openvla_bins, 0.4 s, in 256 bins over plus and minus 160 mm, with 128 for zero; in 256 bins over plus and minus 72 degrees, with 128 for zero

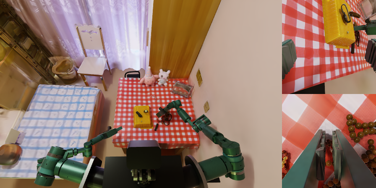R 202 202 1495, -15 36 92, 79 -52 33, 9. L -202 306 1279, 61 -19 77, 68 -36 -63, 79. Camera 1383, 0 -55 -83

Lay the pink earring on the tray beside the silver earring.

96 118 78 129 125 126 14 128 128 128 128 128 128 255
